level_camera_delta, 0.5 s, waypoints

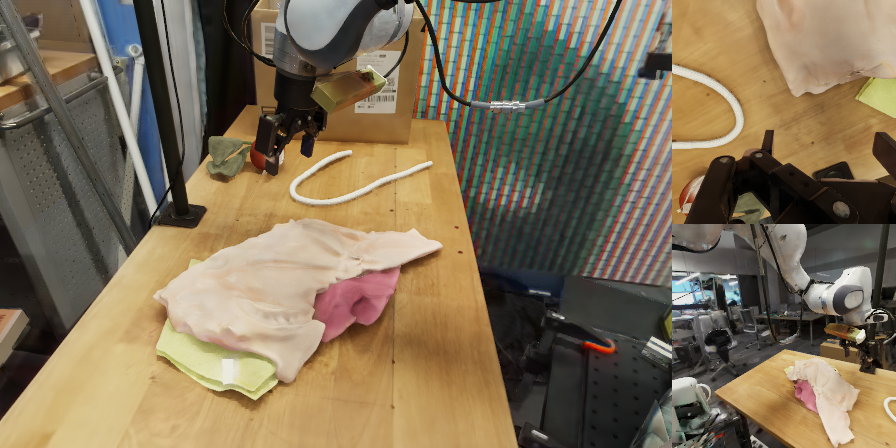R -66 349 683, -14 99 6, -56 -3 -82, 84. Camera 496, 2 56 83, 100 -4 0

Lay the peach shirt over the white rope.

R525501397494500485501
